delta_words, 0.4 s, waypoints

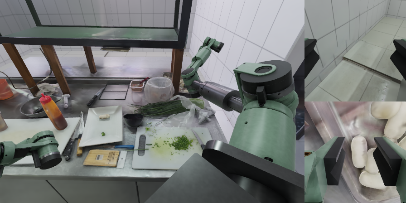R 255 552 939, -18 97 18, 59 -4 81, 32. L -626 455 139, -83 25 -49, -51 0 86, 74. Base. Head -41 37. Camera 631, 0 60 80, 100 1 0

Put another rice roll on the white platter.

R left 7 down 48 away 8 tipleft 1 open 1 L right 0 open 1 B500500500
